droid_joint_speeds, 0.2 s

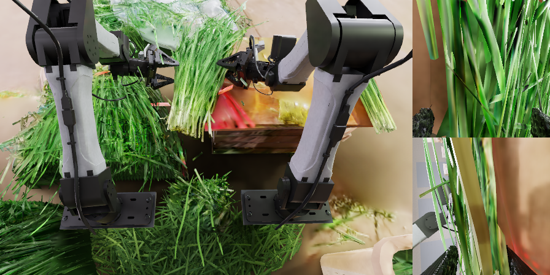R joints -2 123 49 38 -64 57, 416 -76 331, 40 87 -28, -11 -25 -96, 37. L joints 4 146 87 -20 70 -17, 454 84 267, 13 -94 -32, 13 -31 94, 76. Camera -83 -3 859, 44 -3 -90, -2 -100 2

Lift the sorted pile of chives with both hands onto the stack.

[-0.01, 0.00, 0.02, -0.04, -0.01, -0.03, 0.71, 0.00, -0.01, 0.00, -0.01, 0.01, 0.00, 0.20]
